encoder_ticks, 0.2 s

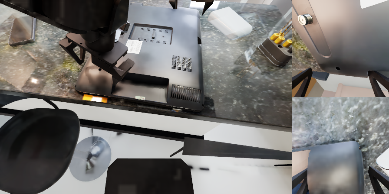R joints -94 8 109 -46 -110 -53 66, 766 -144 36, 21 -17 -96, -29 -95 10, 100. L joints 110 -23 -116 126 116 70 -71, 443 146 52, -1 32 -95, -43 -86 -28, 100. Torso joints 44. Base. Camera 218 24 308, 50 0 -87, 0 -100 0
982,2139,3287,1522,796,1442,2796,100,3298,1782,729,3478,3365,2840,1236,100,44,0,0,2048

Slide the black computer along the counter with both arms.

976,2143,3291,1533,798,1429,2802,99,3312,1761,711,3486,3357,2850,1240,99,44,0,0,2048
